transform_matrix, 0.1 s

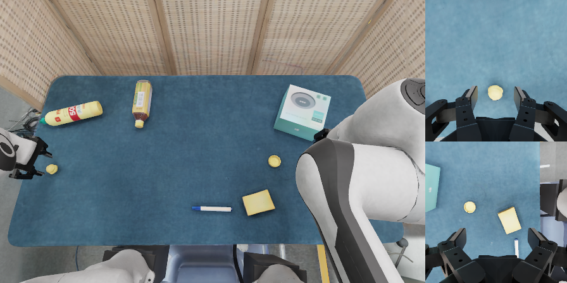R 322 -254 311, -2 1 -100, -100 2 2, 85. L 311 564 122, -1 1 -100, -99 11 1, 51. Camera 162 -13 867, 35 3 -93, 9 -100 1
right matrix: -0.023 -1.000 -0.015 0.322 -1.000 0.023 0.005 -0.254 -0.005 0.016 -1.000 0.311; gripper: 0.085
left matrix: -0.107 -0.994 -0.007 0.311 -0.994 0.107 0.005 0.564 -0.005 0.007 -1.000 0.122; gripper: 0.051

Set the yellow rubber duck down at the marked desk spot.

left matrix: -0.107 -0.994 -0.004 0.311 -0.994 0.107 0.003 0.580 -0.003 0.005 -1.000 0.110
